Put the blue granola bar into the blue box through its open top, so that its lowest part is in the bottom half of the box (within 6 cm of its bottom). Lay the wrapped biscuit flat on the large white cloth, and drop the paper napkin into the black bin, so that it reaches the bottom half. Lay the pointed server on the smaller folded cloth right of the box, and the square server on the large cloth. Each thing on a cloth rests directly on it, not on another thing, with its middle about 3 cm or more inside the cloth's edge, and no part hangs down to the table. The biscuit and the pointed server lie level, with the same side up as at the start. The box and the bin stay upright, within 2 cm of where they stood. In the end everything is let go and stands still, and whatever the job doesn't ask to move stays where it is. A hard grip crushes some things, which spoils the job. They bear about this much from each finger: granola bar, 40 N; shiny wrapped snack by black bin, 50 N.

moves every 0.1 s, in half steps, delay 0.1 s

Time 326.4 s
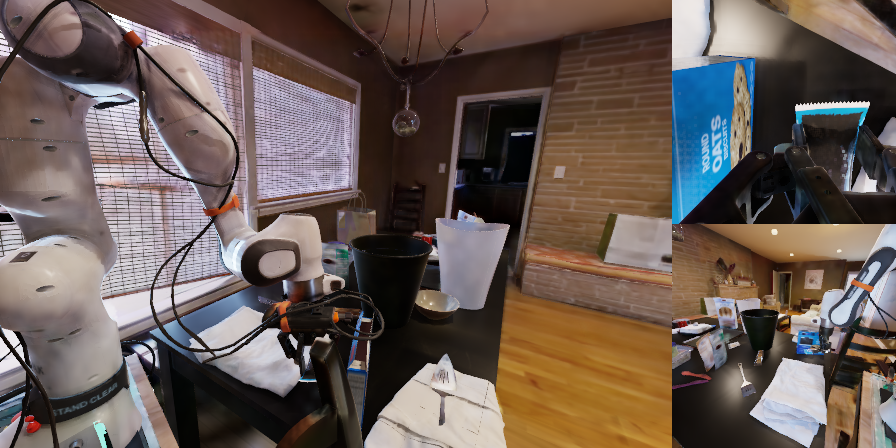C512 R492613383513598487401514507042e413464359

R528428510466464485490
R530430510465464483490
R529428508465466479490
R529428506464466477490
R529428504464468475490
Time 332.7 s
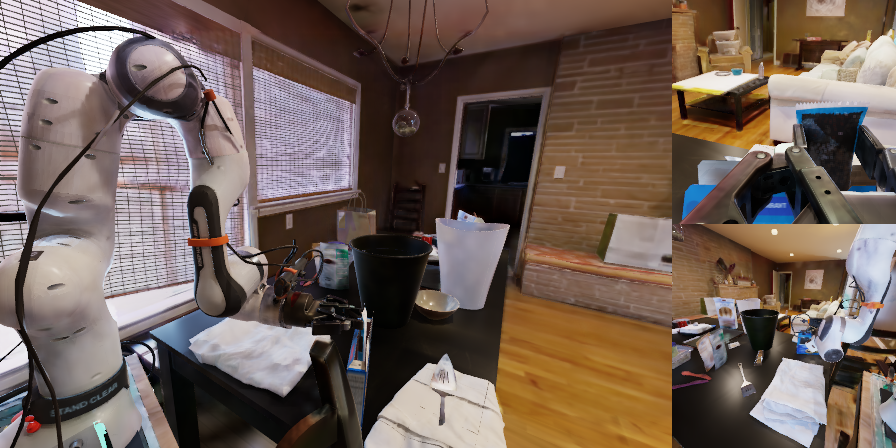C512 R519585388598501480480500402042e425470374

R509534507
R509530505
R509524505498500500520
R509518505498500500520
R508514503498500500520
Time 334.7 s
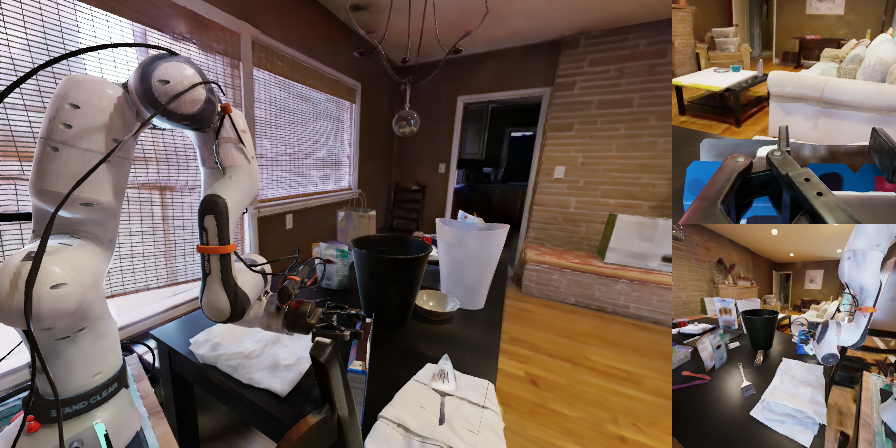C512 R521590389598502480480498402062e429473377

hold
R484480502
R471464506
R461468536503498510488
R454476563504496518488
R461482554502496516490
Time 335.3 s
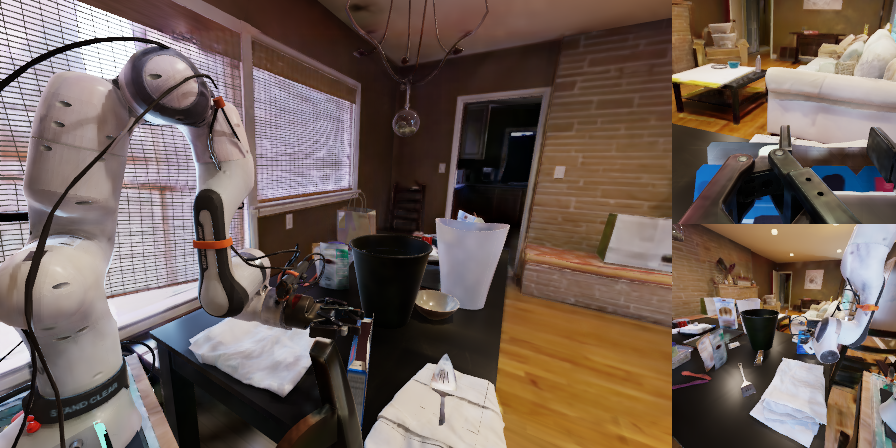C512 R518588393598507479479499402050e425471376

R470494561502496518500
R476510564503496524500
R480524577504496528500
R486528587504496530500
R488530592504496530500
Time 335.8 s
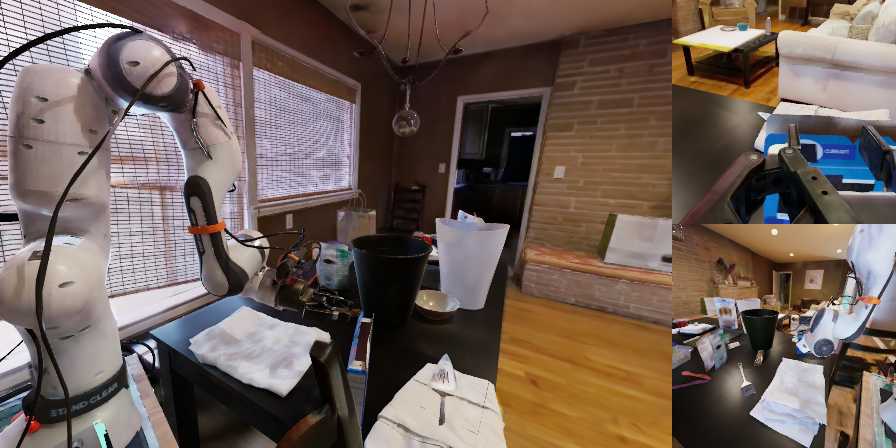C512 R513590407596523482482499402049e418468374

R488534592502496530500
R495524563501498520500
R494528561501498522500
R493538566502500526500
R491546578500500530500
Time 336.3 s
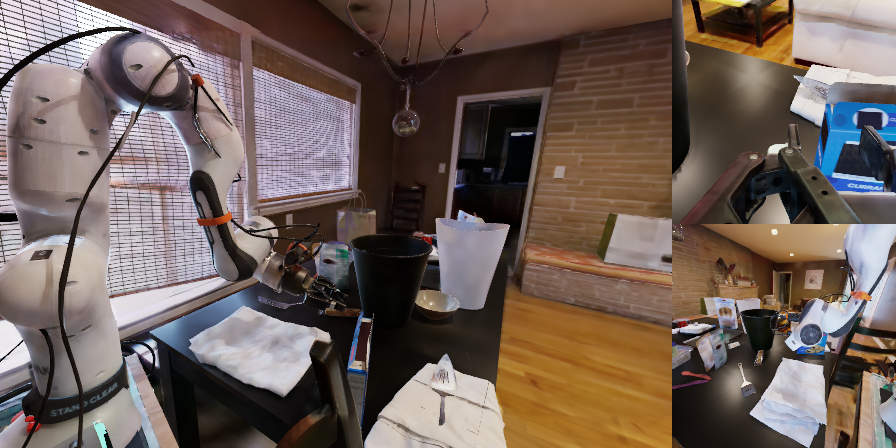C512 R510593421591540485485499401049e417468375

R496540559499500520500
R497544563499498522500
R493552568500498526500
R491556578500500530500
R496544559499500522500
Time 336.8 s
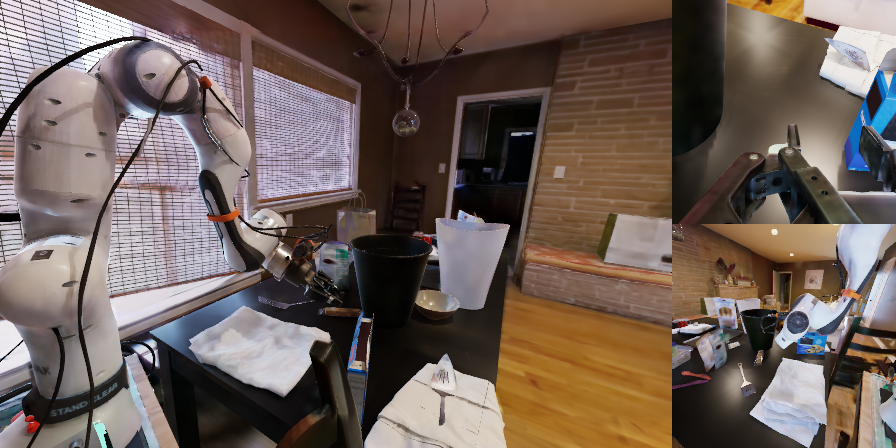C512 R508598435583554488487498401049e420470378

R497548563499500522500
R495554565499500524500
R492560576500500528500
R498552557499500520500
R498554561499500520500
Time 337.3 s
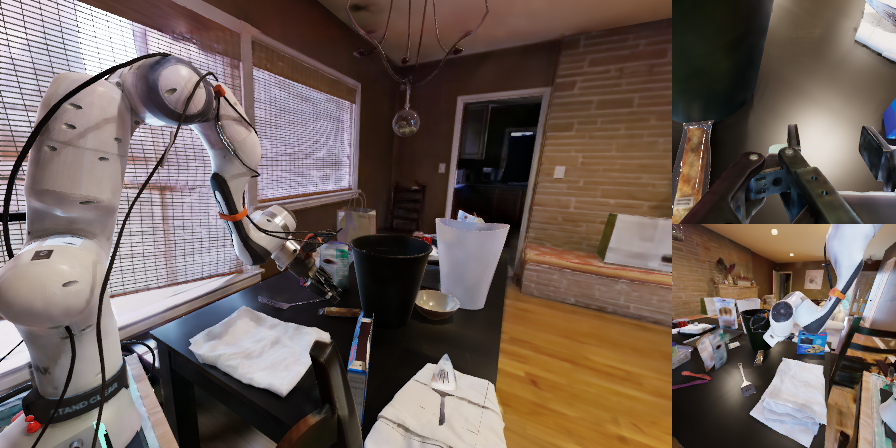C512 R506602449575566491489499401049e424473382

R497560565499498524500
R494564575500498526500
R497568583500498526500
R498572585500500526500
R500574585499500524500
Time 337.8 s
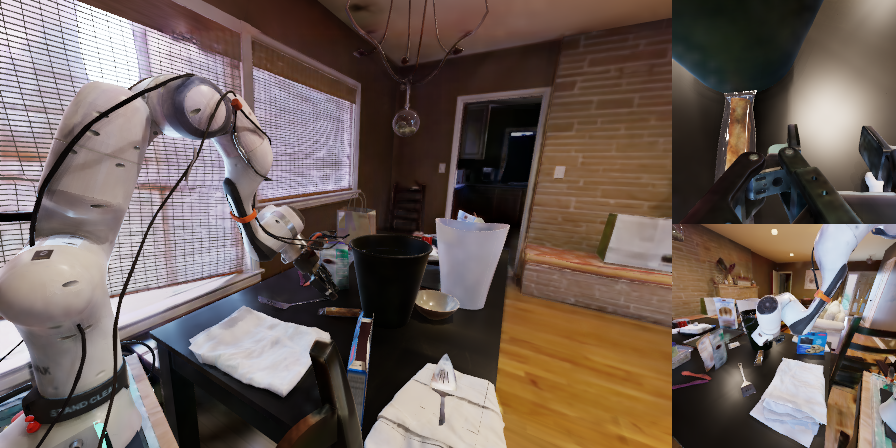C512 R504607463565576494492500400049e430478387

R500566559498500518500
R503566550498500516500
R502562542498500516500
R501560540498500514500
R501556536498502514500
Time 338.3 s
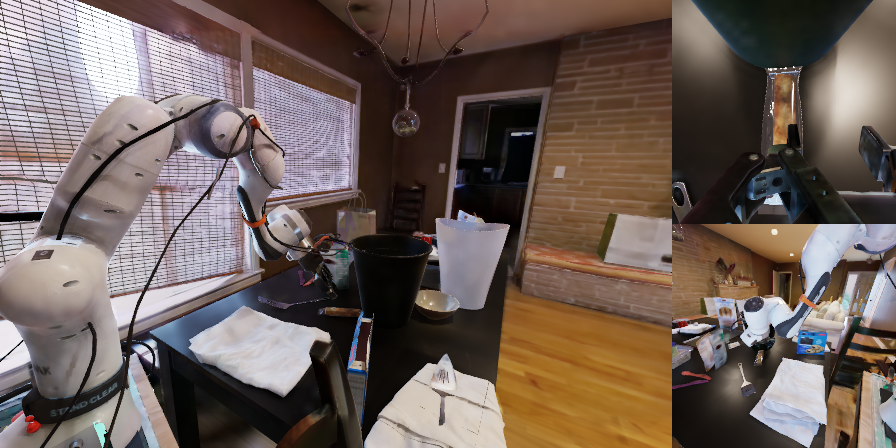C512 R504613475558581497494501400049e436485392

R502552528498502512500
R500548516497502510500
R503546508497502508500
R504548501497502506500
R506548497497504506500
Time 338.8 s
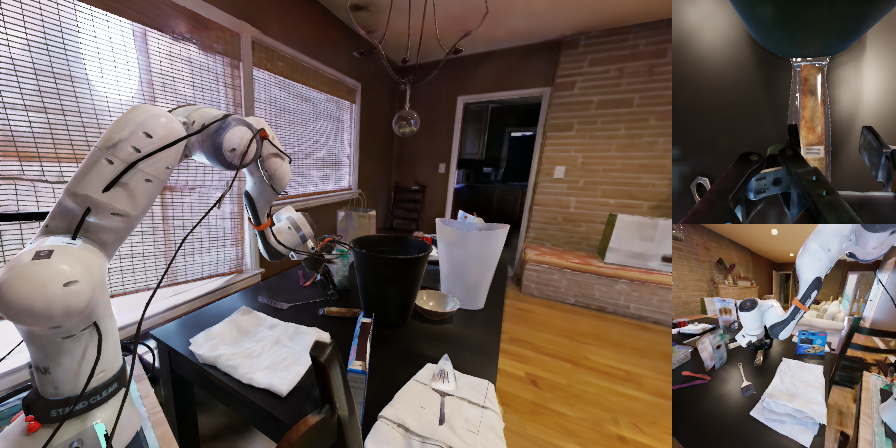C512 R504616480555583498494501400049e439489395

R506550497495504507500
R506550497495502507500
R505548495495502507500
R503544492497504505500
R501538490497504505500
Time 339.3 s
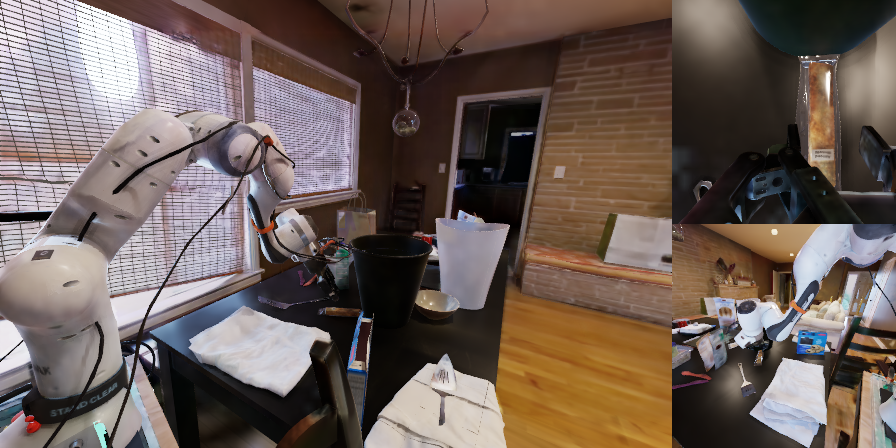C512 R505619482554584498495501400049e441491396

R500534488497504505500
R500532488497504505500
R498532486497504505500
R500530488496504503500
R502522488
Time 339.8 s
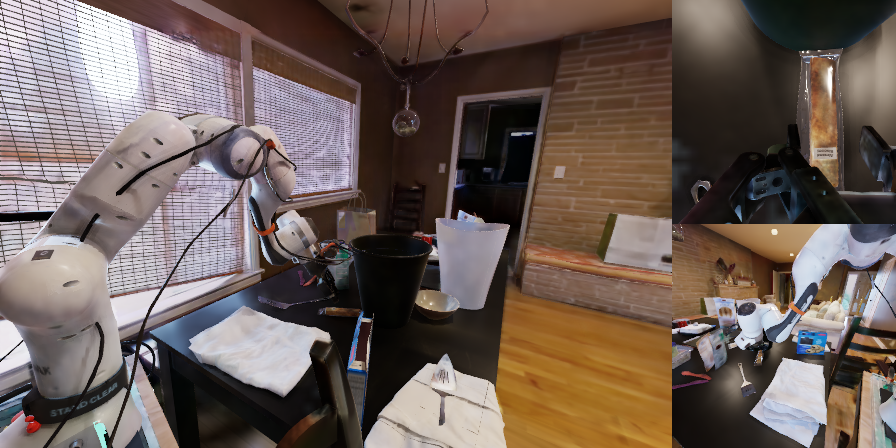C512 R505622482553585497494501400049e442493397

R505510491
R505500493
R505494495
R501492496
R499494496
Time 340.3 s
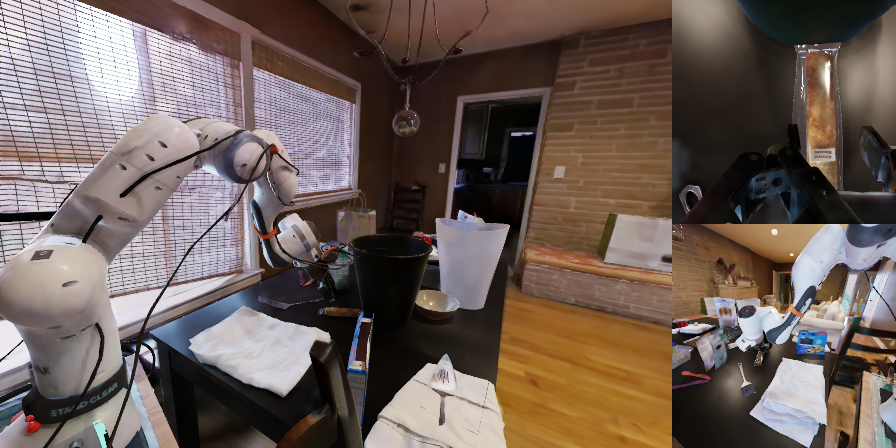C512 R506624481552585496493500400049e443494397

R498494498
R496496499
R496496499
R496496499
R498496498
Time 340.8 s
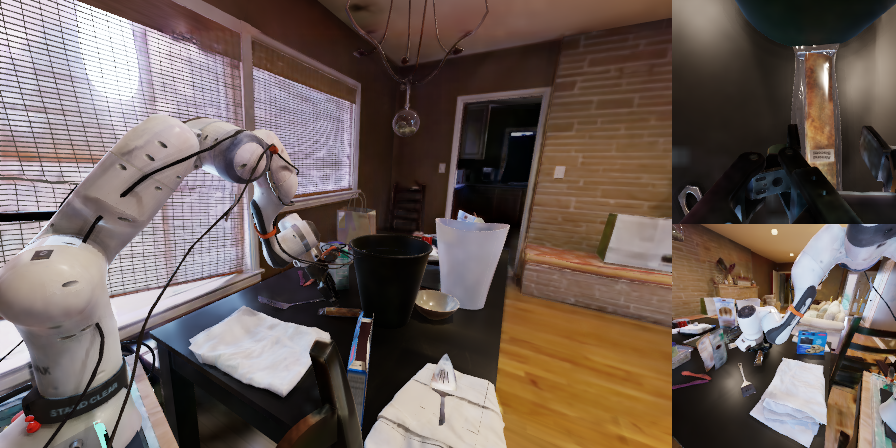C512 R505624481552585496493499400049e443494397

R500496498
R500496498
R500496498
R500496498
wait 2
R497500496
R497502496
R497502496
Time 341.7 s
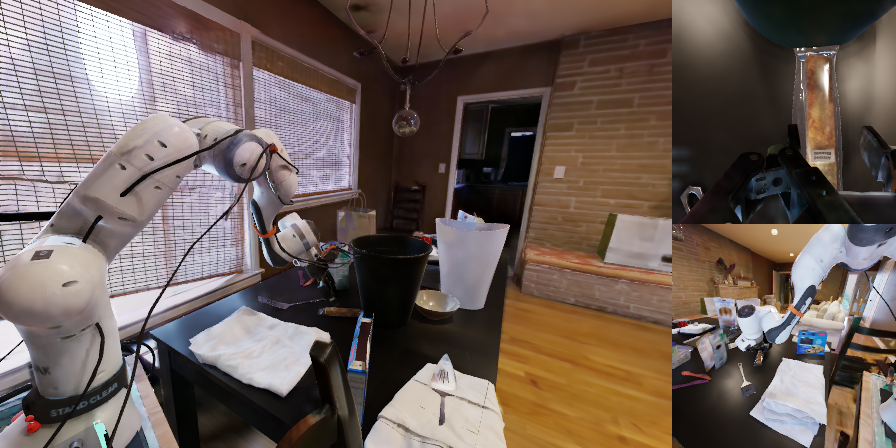C512 R505623481553585496493500400049e443494397

hold
hold
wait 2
R512520498
R520538497500498502500
R520540497
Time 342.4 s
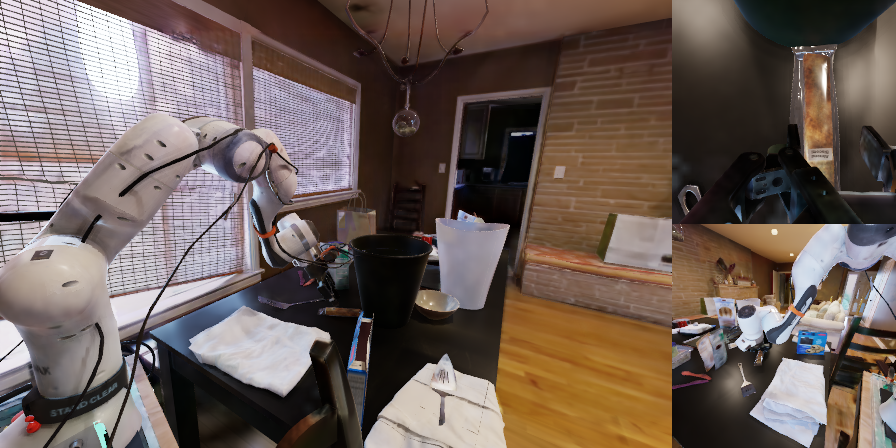C512 R506624480553585495493499400049e443494397

R524552501
R527554508
R527552517
R527548521505498503500
R525544523506498503500
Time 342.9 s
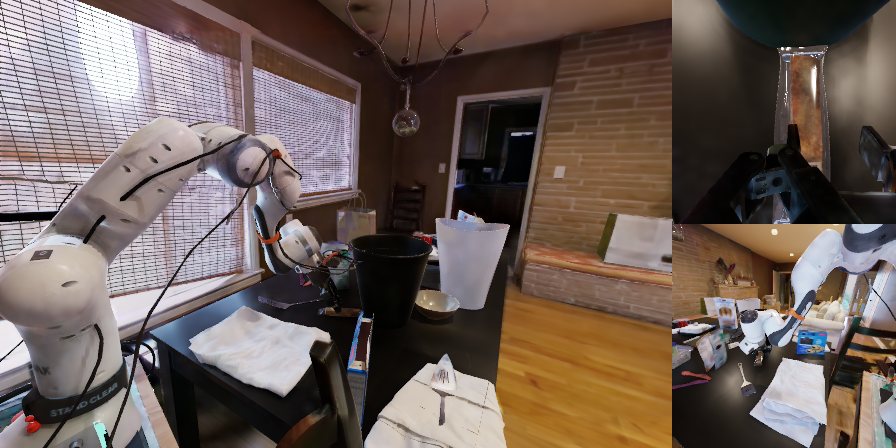C512 R508629477553584493492497400049e445497398

R521536523506498503500
R517532522506498503500
R513532520505498503500
R511536521505498503500
R511540519505498503500
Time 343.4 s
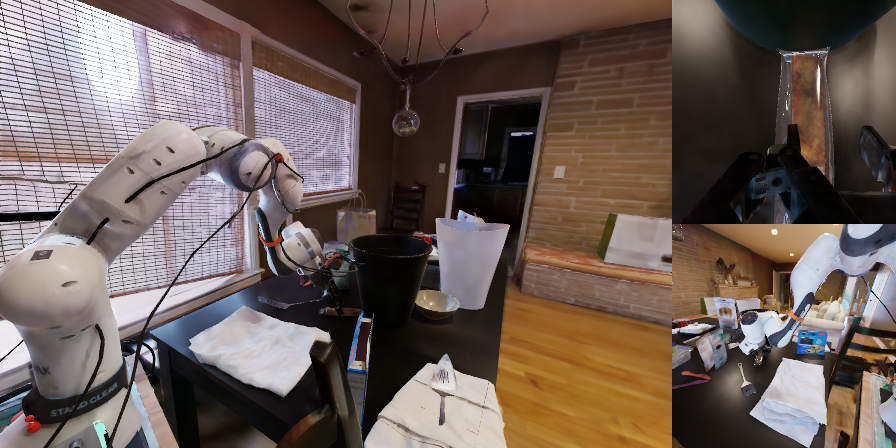C512 R510630477554584494492497400049e446498398

R511544519505498503500
R509546519505498503500
R508542517505498505500
R508536517505498505500
R508534517505498505488
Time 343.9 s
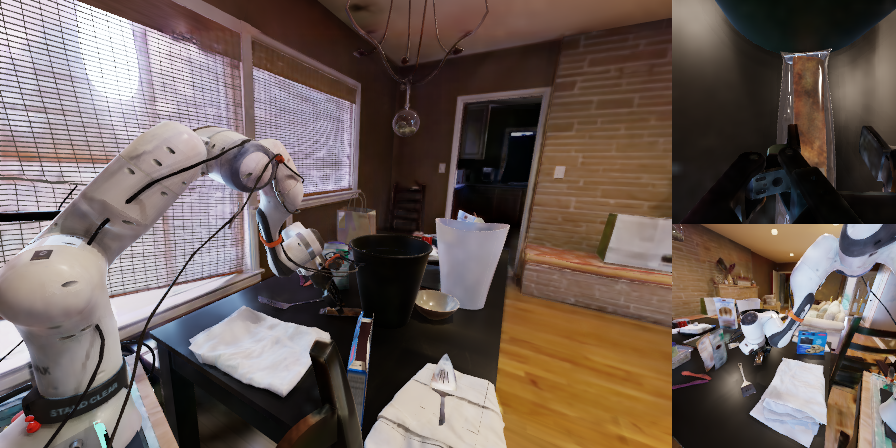C512 R510630478554584494492498400049e446498398

R508534517505498505488
R508534515505498505460
R508536511503498506462
R508536511503498506463
R506532511503498504473
